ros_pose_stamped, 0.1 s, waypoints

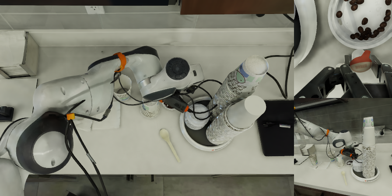R 763 -126 24, 30 -3 -95, 11 99 0, 36. Camera 331 -176 953, 32 16 -93, 42 -91 -1
pose: {position: {x: 0.7631, y: -0.1255, z: 0.0237}, orientation: {x: 0.055, y: 0.987, z: -0.008, w: 0.151}}
gripper: {position: 0.0361}

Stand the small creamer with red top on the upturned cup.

pose: {position: {x: 0.7631, y: -0.1255, z: 0.0537}, orientation: {x: 0.055, y: 0.987, z: -0.007, w: 0.152}}
gripper: {position: 0.0350}
